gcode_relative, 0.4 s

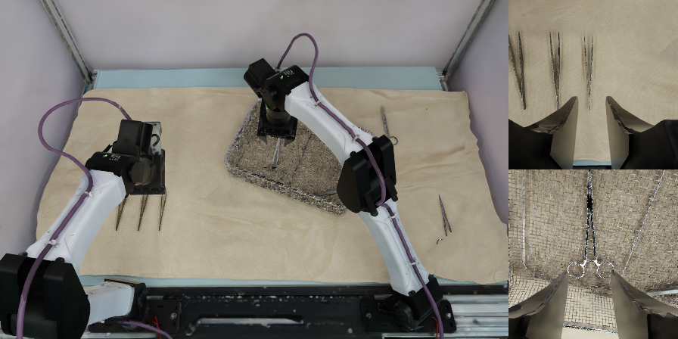R 419 -21 99, 34 -5 -94, -16 -99 0, 41. L 271 272 114, 50 0 -87, 1 -100 0, 25. Camera -174 27 934, 52 1 -86, 0 -100 -1

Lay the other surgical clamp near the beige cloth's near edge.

T1 G91 G1 X-1.3 Y-0.6 Z-39.8 A-0.8 B1.0 C-0.3 S42.3
T2 G91 G1 X-0.1 Y-0.2 Z0.7 A-0.4 B0.0 C0.0 S26.3
